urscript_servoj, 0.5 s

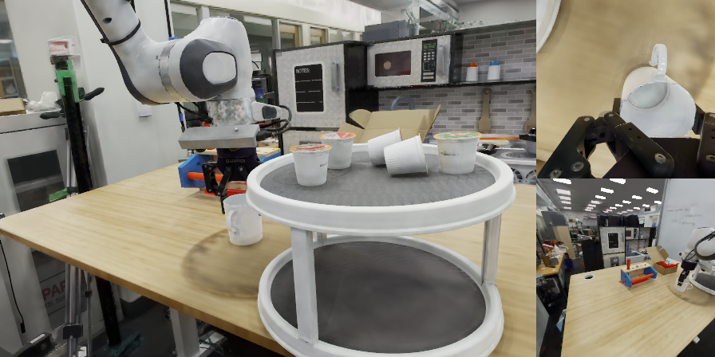R joints 9 15 -10 -132 5 148 -18, 529 -6 58, 0 0 -100, -23 97 0, 72. Camera -17 -419 310, 81 52 -27, 52 -85 -9
servoj([0.1619, 0.2622, -0.1673, -2.3002, 0.0880, 2.5787, -0.3184])
rq_move(49)

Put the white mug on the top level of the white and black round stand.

servoj([0.1661, 0.2378, -0.1768, -2.2969, 0.0723, 2.5494, -0.3116])
rq_move(163)
